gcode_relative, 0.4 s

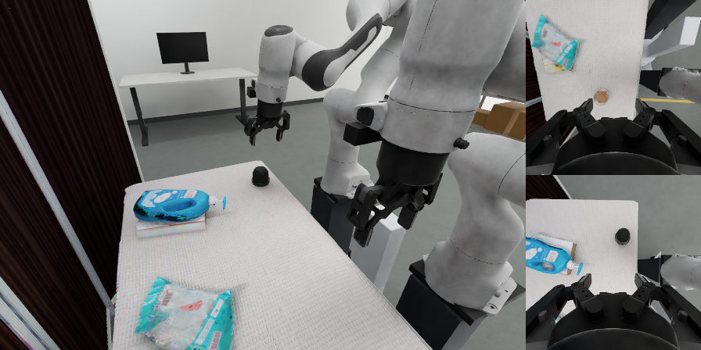R 321 -260 271, 1 -23 -97, -100 -2 -1, 85. L 337 253 322, 2 -2 -100, -100 -4 -2, 85. Camera 619 453 598, -32 -80 -51, -93 38 -1

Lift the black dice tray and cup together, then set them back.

T1 G91 G1 X-9.3 Y-10.9 Z-48.0 A-9.1 B0.2 C-0.1 S84.9
